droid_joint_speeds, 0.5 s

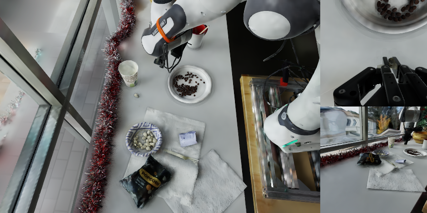R joints -5 37 -26 -117 31 149 -32, 494 -301 65, -1 0 -100, 32 95 0, 13. Camera 451 331 851, 4 -46 -89, -100 -9 0

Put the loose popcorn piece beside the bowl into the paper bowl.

[0.13, -0.09, -0.01, -0.11, -0.03, 0.03, 0.12, 0.85]
